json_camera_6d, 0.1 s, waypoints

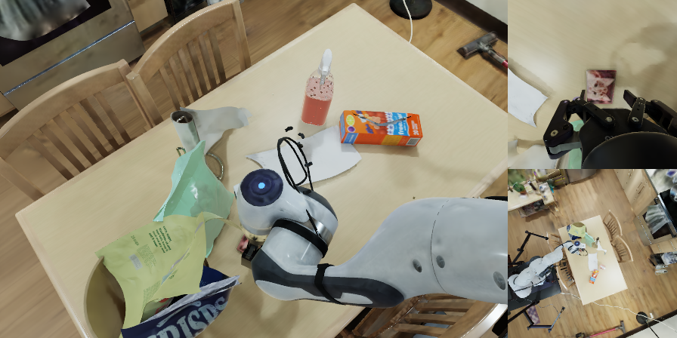R 17 181 892, 1 46 89, -44 80 -41, 88. Camera 918, 0 -45 -89
{"arm": {"position": [0.017, 0.181, 0.892], "rotation": [0.900, 0.381, -0.211, -0.435, 0.804, -0.406], "gripper": 0.088}}

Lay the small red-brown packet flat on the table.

{"arm": {"position": [0.014, 0.180, 0.904], "rotation": [0.896, 0.392, -0.209, -0.444, 0.797, -0.409], "gripper": 0.088}}
